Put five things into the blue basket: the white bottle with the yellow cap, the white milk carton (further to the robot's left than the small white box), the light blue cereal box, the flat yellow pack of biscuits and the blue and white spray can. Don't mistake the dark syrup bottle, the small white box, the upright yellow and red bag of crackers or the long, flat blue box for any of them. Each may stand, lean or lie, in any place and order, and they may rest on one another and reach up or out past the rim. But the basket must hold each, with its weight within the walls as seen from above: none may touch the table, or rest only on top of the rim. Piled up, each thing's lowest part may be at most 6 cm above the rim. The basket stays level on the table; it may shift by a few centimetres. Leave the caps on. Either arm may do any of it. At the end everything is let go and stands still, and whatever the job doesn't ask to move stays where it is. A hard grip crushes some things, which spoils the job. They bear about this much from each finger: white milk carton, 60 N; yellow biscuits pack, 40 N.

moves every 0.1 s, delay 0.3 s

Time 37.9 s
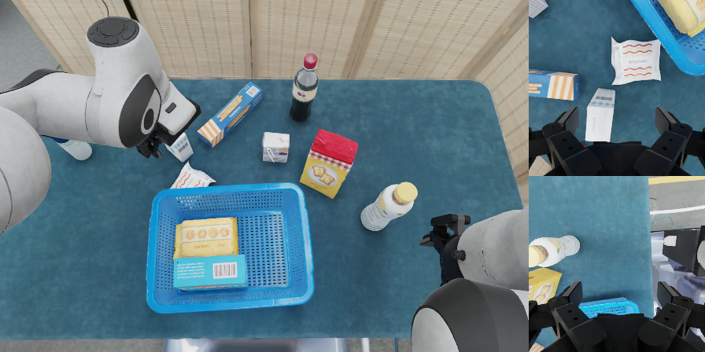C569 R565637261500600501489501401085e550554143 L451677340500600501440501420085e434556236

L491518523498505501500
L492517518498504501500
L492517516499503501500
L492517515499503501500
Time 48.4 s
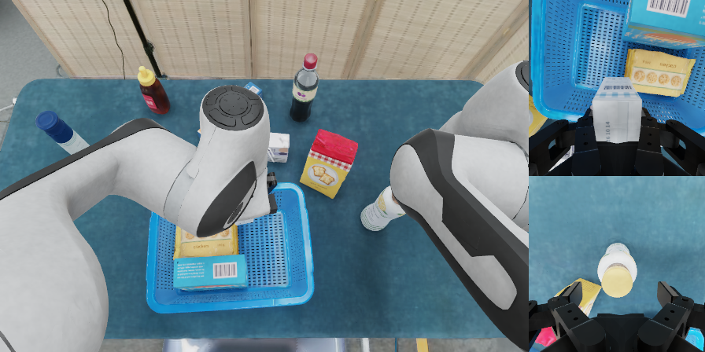C569 R574657302500600499496499400085e557547194 L492669299498600498402498480036e441547211

R499499498 L505542490502510498490
R499499498 L503539493502509498490
R499499498 L502534495502507499490
R499499498 L502527496502506499490
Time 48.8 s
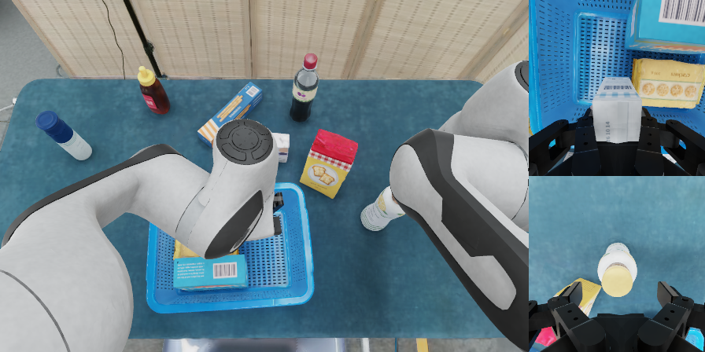C569 R574657302500600499496499400085e557547194 L495679295499600498401499487036e442548215

R500499498 L501519497502505499490
R500499498 L500515497502503499490
R500499498 L500513498502502499490
R500500498 L499512498
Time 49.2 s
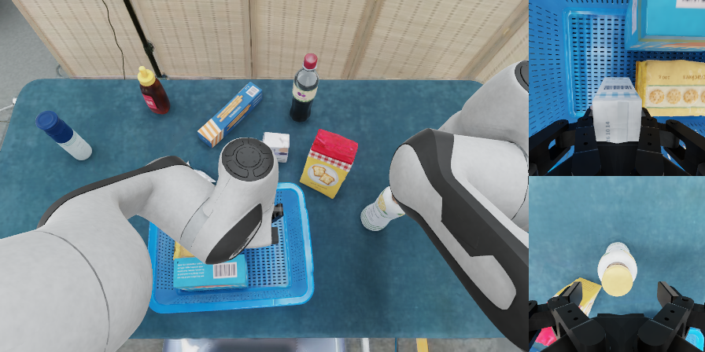C569 R574657302500600499496499400085e557547194 L496689293499600498400499493036e444551222

R500500498 L500512498
R500501498 L500512498
R500501498 L501512498
R500501498 L501510497
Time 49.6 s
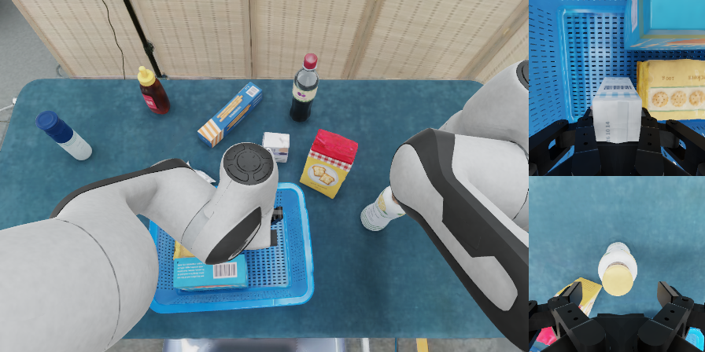C569 R574656302500600500496500400085e557547193 L496692293499600498400499495036e444552225

L502507497
L502504497
L502502498503500499490
L501501498503500499490
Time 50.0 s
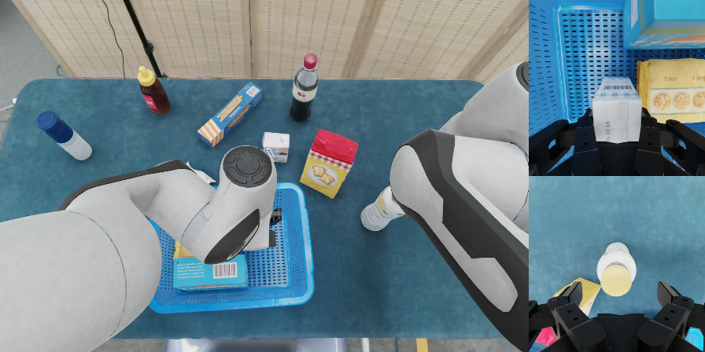C569 R574657302500600499496499400085e557547193 L495695293499600498400499496036e444553227

L501501498
L500501496
L499501496
L498500497
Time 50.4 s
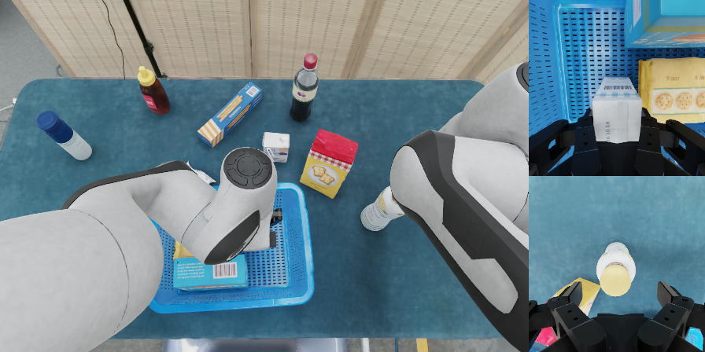C569 R574657301500600499496499400085e557547193 L496696294499600499400499496036e445553228

L498498498
L498497500
L499497500
L499497500
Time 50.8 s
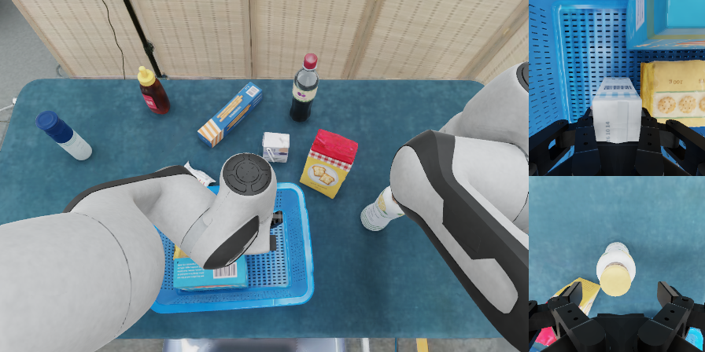C569 R574657301500600499496499400085e557547193 L496697293500600500400500496036e445553227

L499497500
L499498499
hold
hold
hold
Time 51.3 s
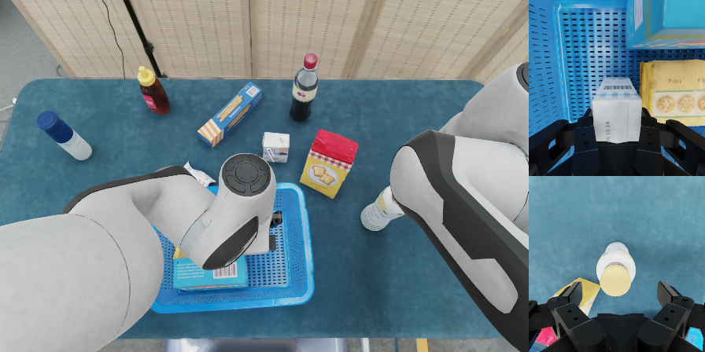C569 R574657301500600499496499400085e557547193 L496696293500600500400500496036e445553227

hold
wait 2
R499510502 L501500500499500500526
R498519505 L501501500499500500526
R498526506 L501501500499500500526
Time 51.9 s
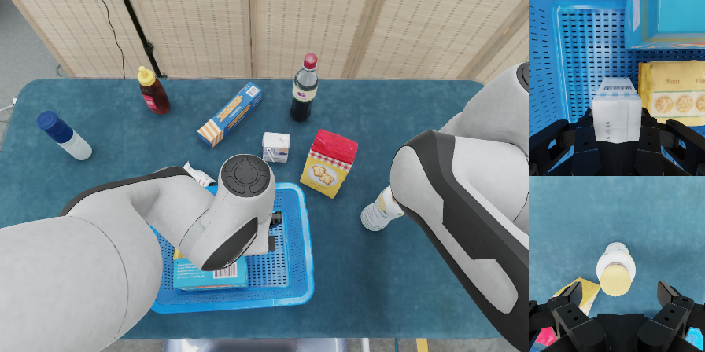C569 R574657301500600499496499400085e557547193 L495696293500600500400500496036e445553227

R499530507 L501501500499500500518
R499528507 L501489500499500500508
R500524507 L501477500
R500516507 L498467501499499500500
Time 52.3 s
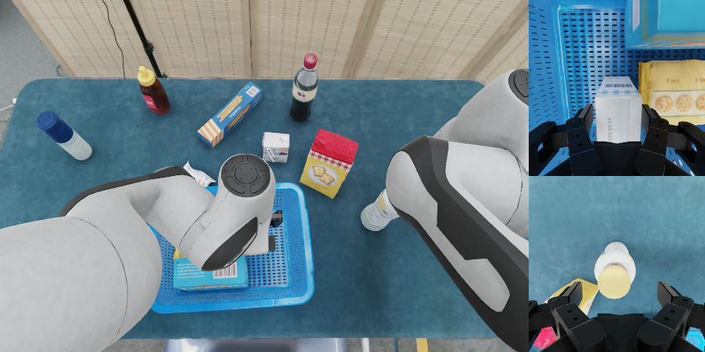C569 R573660301500600499496499400085e557547194 L496696293500600501400500496058e445553226

R500510507 L496462502499499499500
R500506506501500500460 L484465507499498499500
R500504506501500500460 L473470511499496499500
R500504505501500500460 L472480511498497499500
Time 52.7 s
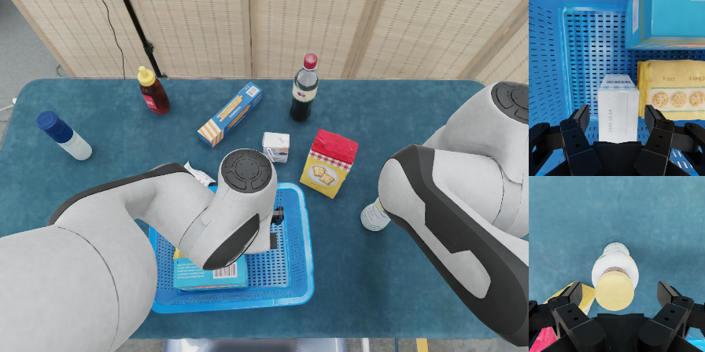C569 R573666301500600499496499400085e558547198 L496690293499600501400499494062e444551222

R500503504500500500460 L467486513498496499523
R500502503500500500460 L463489514498496499523
R500501502500500500460 L459490516498495499519
R500499502500500500460 L468493512498497499510
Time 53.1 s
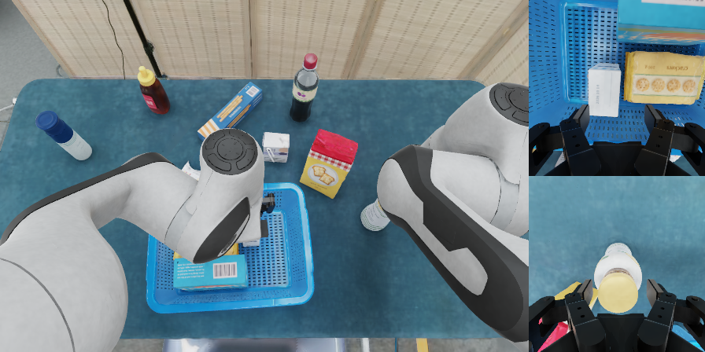C569 R573667302500600500496500400057e558548198 L490681297499600502401499488064e441548215

R500499501500500500463 L467493513498496499500
R500499501500500500463 L467493514498496499500
R500499501500500500463 L462492517498495498500
L470493514498497498500
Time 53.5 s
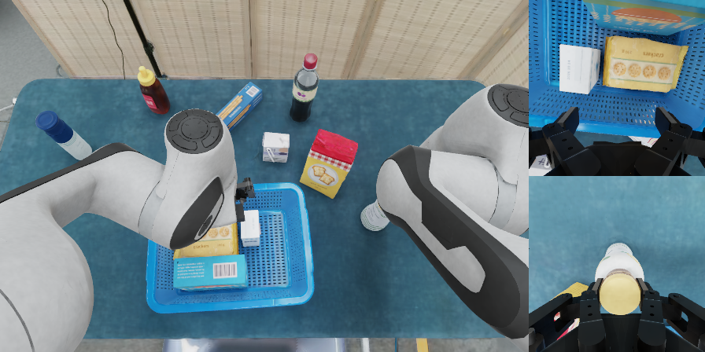C569 R573667303500600500496500400037e558548199 L479678302499600502402499482085e439548213

L468494516498497498500
L467494517498496498500
L463494519498495498500
L470495516498497498500
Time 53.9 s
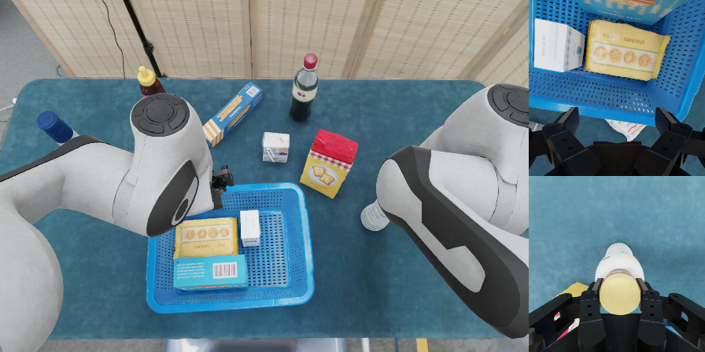C569 R573667303500600500496500400037e558548199 L468675306499600502403499476085e437547212

L469496517498497498500
L467497518498496498500
L462497521498496498500
L470499518498497498500
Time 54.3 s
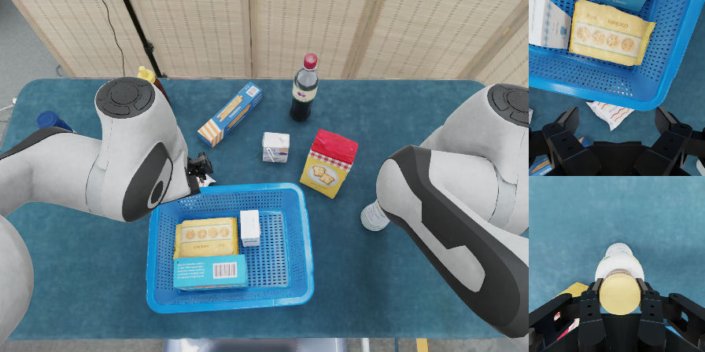C569 R573667303500600500496500400037e558548199 L458673311499600502405499470085e435547213

L468500519497497498500
L467502521497496498500
L462502524497496498500
L470504521497497498500
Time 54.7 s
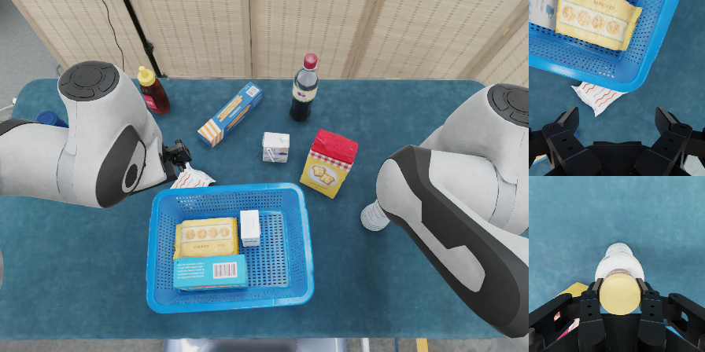C569 R573667303500600500496500400037e558548199 L447670316499600502407500464085e434547213

L468504522497497499500
L466504523498497499500
L461503526498496499500
L467504521498498499500
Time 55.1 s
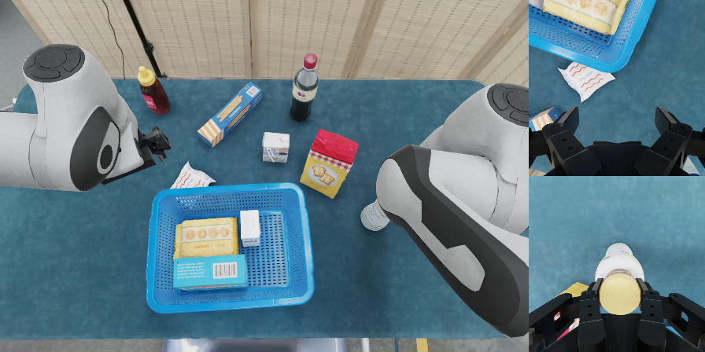C569 R573667303500600500496500400037e558548199 L437669320499600502409500458085e432548216

L465504522497497499500
L463504523497497499500
L459503526497496499500
L466504523498498499500
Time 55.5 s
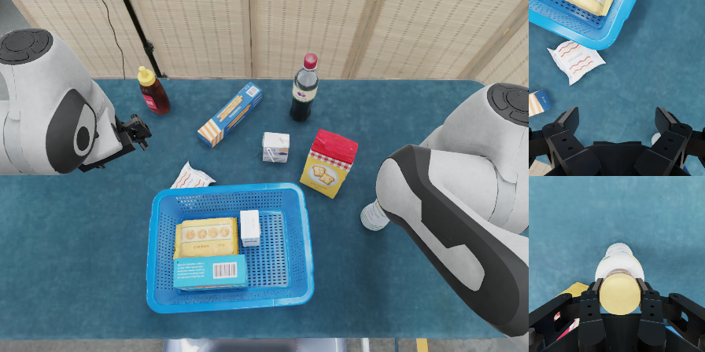C569 R573667303500600500496500400037e558548199 L428667325499600502412500453085e430549219

L464505523498498499500
L463505524498497499500
L458505526498496499500
L466506522498497499500
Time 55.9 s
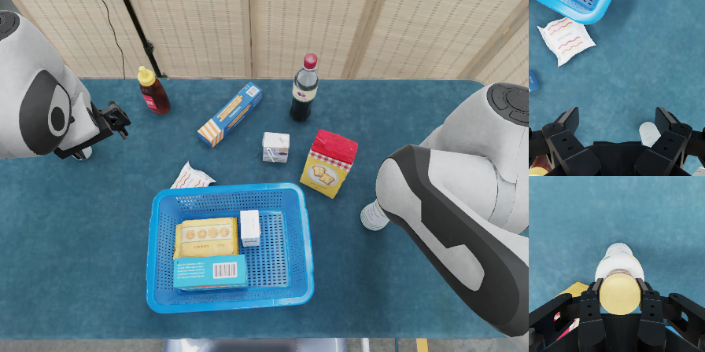C569 R573667303500600500496500400037e558548199 L418666331499600502415500447085e428550223

L464506523497497498500
L462506524497497498500
L458506527498496498500
L466507524498498498500
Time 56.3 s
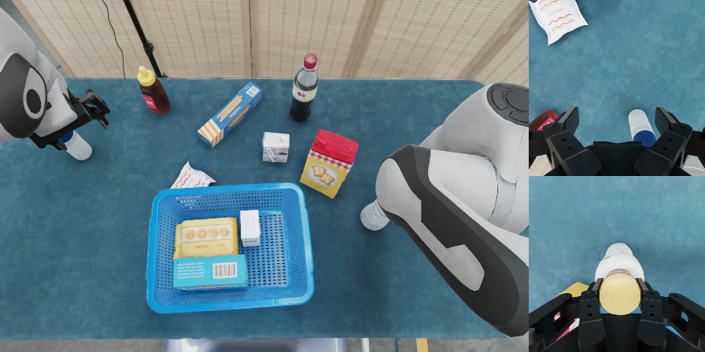C569 R573667303500600500496500400037e558548199 L407664336498600502418500442085e425552227

L465508524498497498500
L467509524498497497500
L467508524498497497500
L471509521499498497500
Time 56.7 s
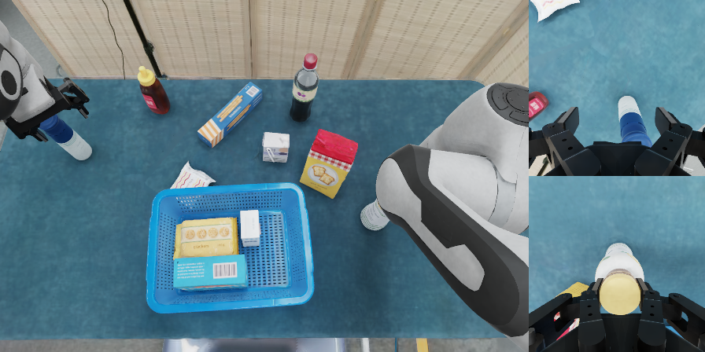C569 R573667303500600500496500400037e558548199 L397663341498600501422499438085e423555232

L475510519499499497500
L479511517499499497500
L482511515498500497500
L484511514499500497500
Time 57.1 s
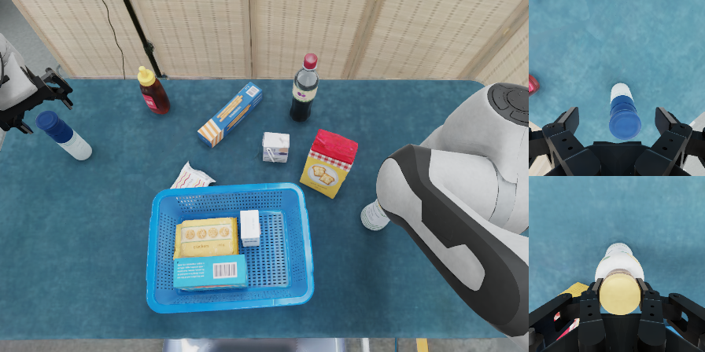C569 R573667303500600500496500400037e558548199 L388663345498600501425499434085e420557237

L486510513
L489510510
L491512509499501497500
L492515508499501497500
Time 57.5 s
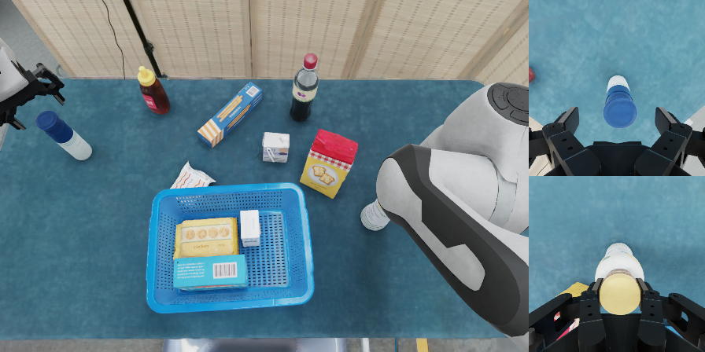C569 R573667303500600500496500400037e558548199 L384663348498600501427499432085e418559239

L492517508498501497500
L493517507499501498500
L494514507
L495512507
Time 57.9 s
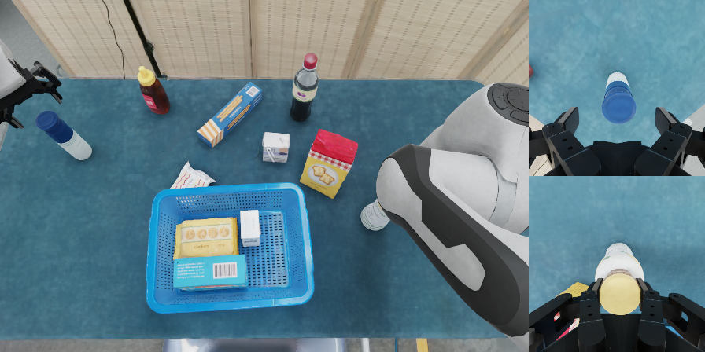C569 R573667303500600500496500400037e558548199 L382664349498600501427499431085e418560241

L495510507
L494509507
L495509507
L495509506
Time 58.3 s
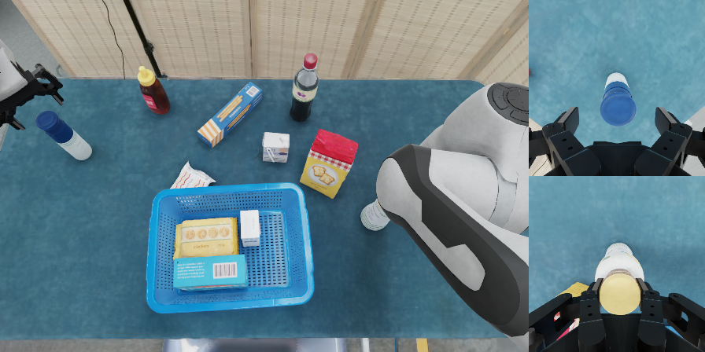C569 R573667303500600500496500400037e558548199 L382666349498600500427499431085e417561242

L496507505
L498504503
hold
L501498500
